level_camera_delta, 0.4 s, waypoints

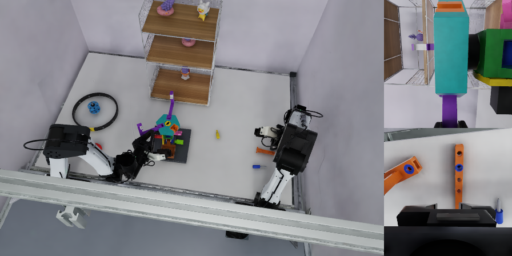R 359 1149 648, -23 97 11, -26 5 -96, 34. L -155 1037 634, 38 -3 93, 1 100 2, 12. Camera 1202, 1 84 54, 100 -1 0

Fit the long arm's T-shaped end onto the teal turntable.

R495503486495496502501 L500500500500498501488
